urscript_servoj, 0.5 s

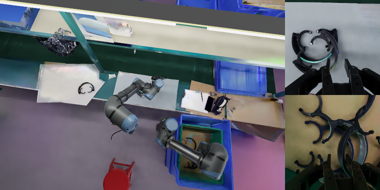R joints -202 -145 -118 -7 90 -142, -312 -658 -230, 0 0 -100, 48 -88 0, 34. L joints -119 -92 -126 -48 102 -35, 347 -32 106, 15 15 -98, 11 -98 -14, 34. Camera -108 0 1429, 27 4 -96, 16 -99 0
servoj([-3.5325, -2.5261, -2.0668, -0.1202, 1.5635, -2.4701]) # right
rq_move(155) # right
servoj([-2.0774, -1.6112, -2.1956, -0.8431, 1.7809, -0.6076]) # left
rq_move(155) # left

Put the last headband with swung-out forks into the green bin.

servoj([-3.5332, -2.3644, -2.1156, -0.2341, 1.5635, -2.4699]) # right
servoj([-2.0928, -1.6971, -2.1726, -0.8326, 1.8144, -0.6323]) # left
rq_move(156) # left
